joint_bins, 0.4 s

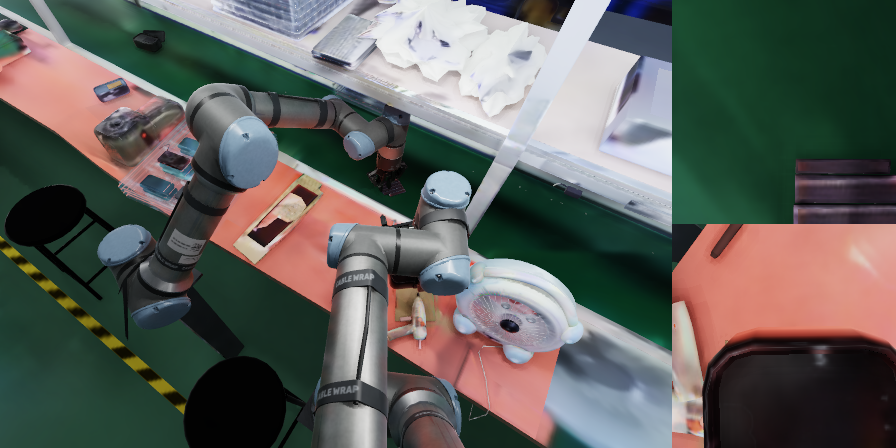R joints -65 -63 -132 -75 90 -103, 315 -304 182, 0 0 -100, 78 62 0, 69. L joints -110 -135 -75 -60 90 -75, 645 -76 11, 0 0 -100, 81 -59 0, 27. Camera -85 -344 944, 46 29 -84, 53 -85 -1

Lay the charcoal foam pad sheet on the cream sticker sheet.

128 128 128 128 128 128 86 128 128 126 130 128 128 81
